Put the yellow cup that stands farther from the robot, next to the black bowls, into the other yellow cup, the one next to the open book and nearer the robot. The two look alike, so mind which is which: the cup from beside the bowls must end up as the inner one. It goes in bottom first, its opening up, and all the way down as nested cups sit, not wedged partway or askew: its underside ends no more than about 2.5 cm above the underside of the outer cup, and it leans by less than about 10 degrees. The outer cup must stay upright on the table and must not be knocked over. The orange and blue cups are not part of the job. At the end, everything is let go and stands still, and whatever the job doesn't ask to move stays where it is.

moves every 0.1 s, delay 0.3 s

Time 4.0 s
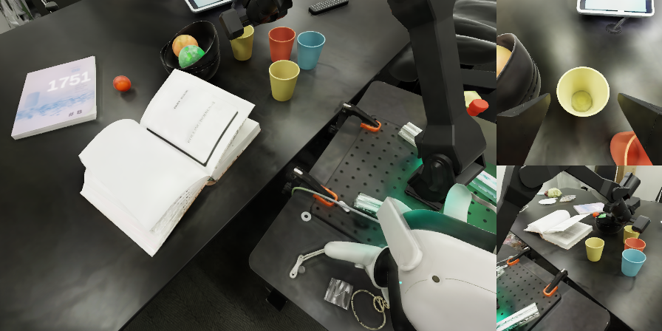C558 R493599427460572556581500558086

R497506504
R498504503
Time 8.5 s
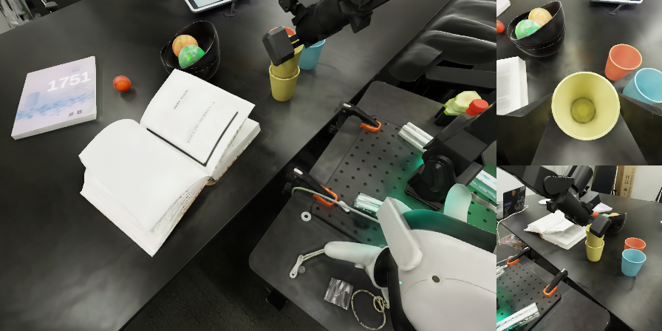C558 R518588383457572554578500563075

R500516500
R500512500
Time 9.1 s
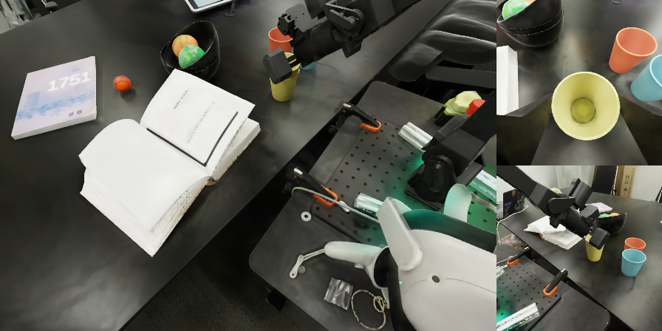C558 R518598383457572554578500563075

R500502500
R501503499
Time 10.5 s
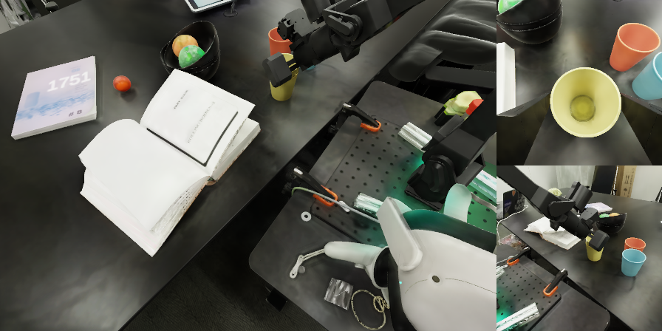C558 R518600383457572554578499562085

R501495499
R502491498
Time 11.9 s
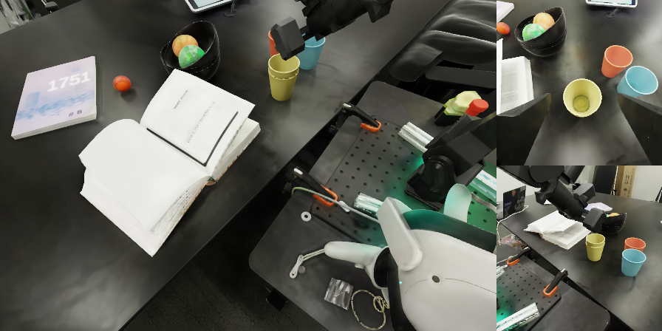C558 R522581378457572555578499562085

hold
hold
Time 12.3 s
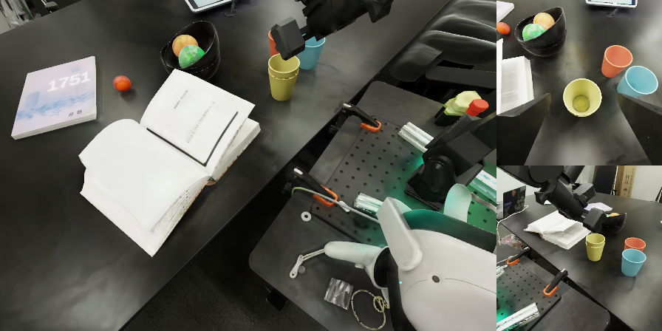C558 R522581378457572555578499562085

hold
hold
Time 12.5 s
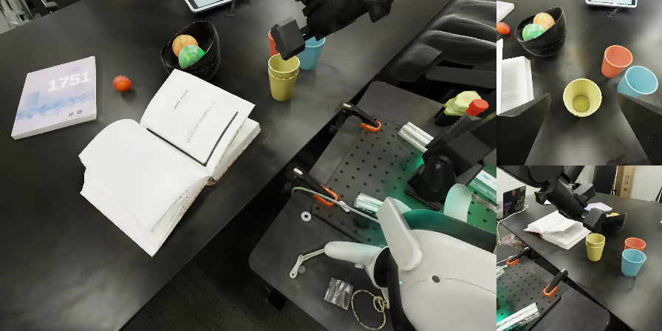C558 R522581378457572555578499562085

hold
hold
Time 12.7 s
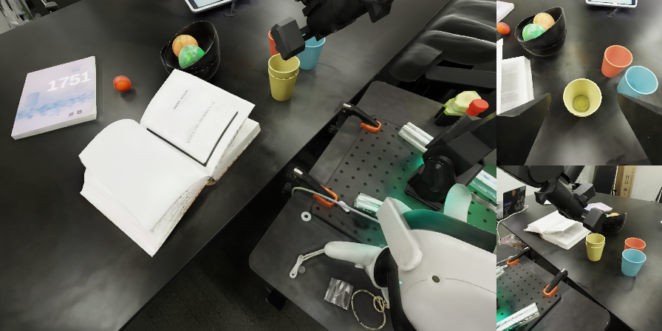C558 R522581378457572555578499562085

hold
hold
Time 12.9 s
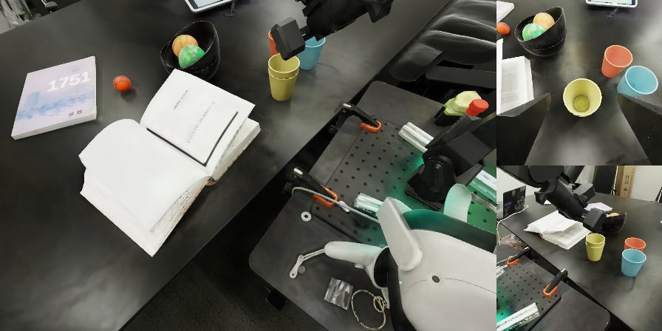C558 R522581378457572555578499562085

done
